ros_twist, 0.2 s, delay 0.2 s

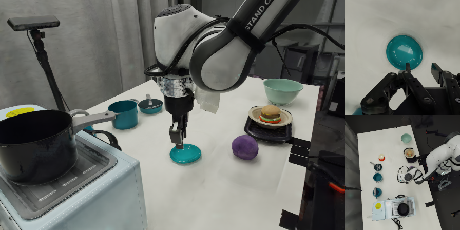R 547 53 90, 6 -17 -98, -32 93 -18, 44. Camera 275 499 441, 49 -74 -46, -84 -54 -4

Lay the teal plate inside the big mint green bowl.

twist: {linear: {x: -0.001, y: -0.020, z: -0.101}, angular: {x: 0.00, y: 0.00, z: 0.00}}
gripper: {position: 0.044}
